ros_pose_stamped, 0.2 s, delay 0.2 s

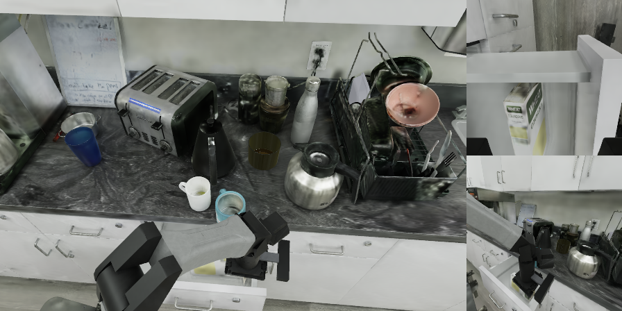R 279 -170 175, 10 6 -99, -99 -11 -11, 32. Camera -2 -255 944, 65 16 -74, 24 -97 0
pose: {position: {x: 0.2786, y: -0.1703, z: 0.1747}, orientation: {x: -0.744, y: 0.665, z: -0.016, w: 0.057}}
gripper: {position: 0.0317}

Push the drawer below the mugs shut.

pose: {position: {x: 0.2344, y: -0.1946, z: 0.2057}, orientation: {x: -0.725, y: 0.651, z: -0.142, w: 0.177}}
gripper: {position: 0.0212}
